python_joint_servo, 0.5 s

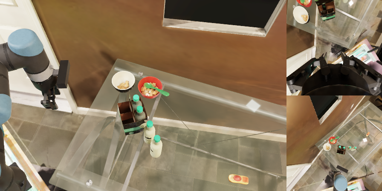R joints -204 -117 117 -89 -89 17, 327 6 312, 0 1 -100, -65 -76 -1, 52. Camera 229 -559 1083, 37 40 -84, 73 -68 0
arm.servo_j([-3.552, -2.043, 2.036, -1.559, -1.562, 0.303])
arm.gripper.move(0.052)

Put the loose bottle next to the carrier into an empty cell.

arm.servo_j([-3.666, -1.840, 2.000, -1.727, -1.562, 0.106])
arm.gripper.move(0.044)
